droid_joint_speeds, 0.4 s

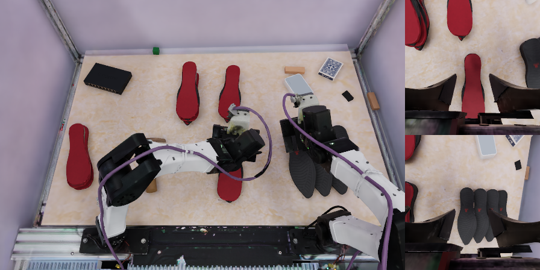R joints 16 63 36 -17 14 -3, 296 -268 111, 72 -4 -69, 13 -97 20, 88. L joints -62 112 71 -13 -38 -40, 288 -55 67, 76 -13 -63, -16 -99 1, 87. Camera -165 15 956, 49 3 -87, 1 -100 -3

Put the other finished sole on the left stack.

[0.00, 0.00, 0.00, 0.00, 0.00, 0.00, 0.00, 0.00, 0.07, -0.02, 0.07, 0.01, -0.01, 0.00]
